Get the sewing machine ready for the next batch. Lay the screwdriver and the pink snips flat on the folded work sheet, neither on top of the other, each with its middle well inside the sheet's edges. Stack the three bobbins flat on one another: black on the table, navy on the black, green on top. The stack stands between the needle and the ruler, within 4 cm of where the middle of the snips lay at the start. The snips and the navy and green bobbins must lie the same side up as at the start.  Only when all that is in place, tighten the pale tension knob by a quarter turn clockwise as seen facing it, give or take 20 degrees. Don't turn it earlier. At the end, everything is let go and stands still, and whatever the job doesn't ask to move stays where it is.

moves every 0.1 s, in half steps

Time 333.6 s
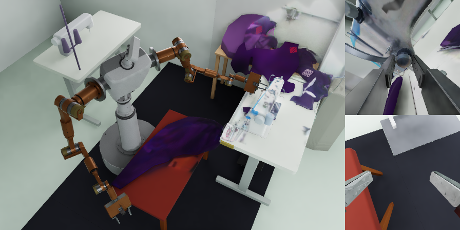C550 R418990442532585458421499438084e339917534 L683910668586500449471582451023e536904714 E550549

L500498500558500466500
L500500498556500466500
L500500498550500471500
L500498500545500475500
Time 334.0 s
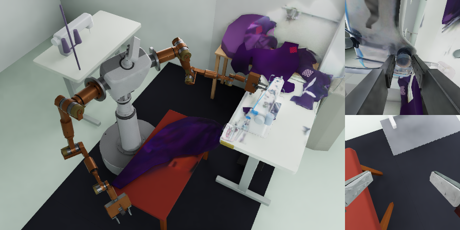C550 R418990442532585458421499438084e339917534 L683910668586500449491598484023e536906711 E550549

L500498500531500482500
L500500500519500489500
L500500498508500496500
hold
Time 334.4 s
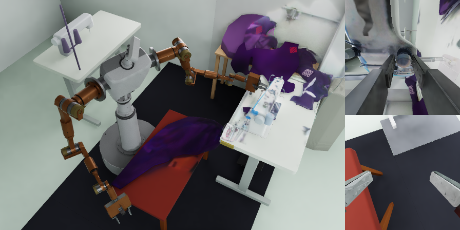C550 R418990442532585458421499438084e339917534 L683910668586500449500600501023e536907710 E550549

hold
hold
L500500500500500500515
L500500500500500500515
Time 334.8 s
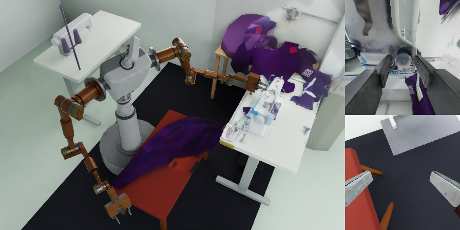C550 R418990442532585458421499438084e339917534 L683910668586500450500600501032e536907710 E550549

L500500500500500500505
hold
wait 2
L487498509
L473498516
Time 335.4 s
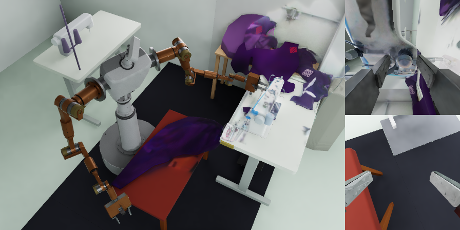C550 R418990442532585458421499438084e339917535 L682909668586500449501600500037e533907710 E550549

L448502529
L430502541
L425504545
L431504543
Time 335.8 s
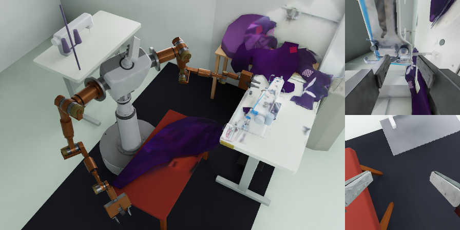C550 R418990441532585458421499439084e339917535 L670909674586500449501600500037e522906714 E550549

L448504531
L467502520
L485500509
L496500502e495494510
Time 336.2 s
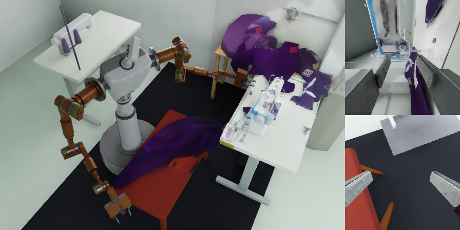C550 R418990442532585458421499438084e339917535 L662910680586500450500600500037e514905717 E550549

Le499494510
hold
hold
hold
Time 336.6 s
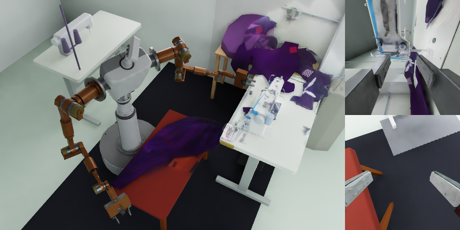C550 R418990442532585458421499438084e339917535 L662910680586500450500600500037e514905718 E550549

hold
hold
hold
hold
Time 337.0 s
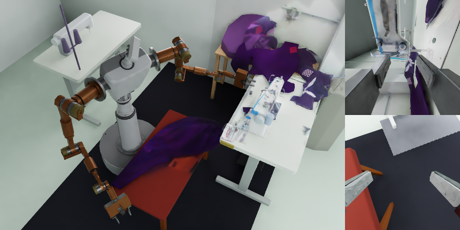C550 R418990442532585458421499438084e339917535 L662910680586500450500600500037e514905718 E550549

hold
hold
hold
hold
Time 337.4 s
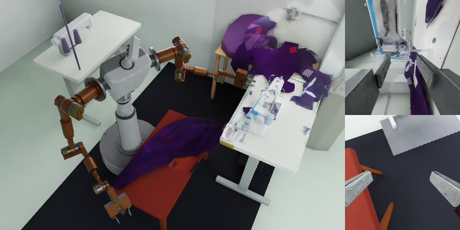C550 R418990442532585458421499438084e339917535 L662910680586500450500600500037e514905718 E550549

hold
hold
hold
hold
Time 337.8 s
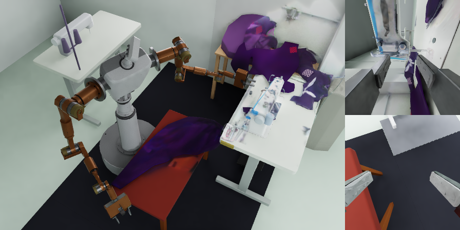C550 R418990442532585458421499438084e339917535 L662910680586500450500600500037e514905718 E550549

done
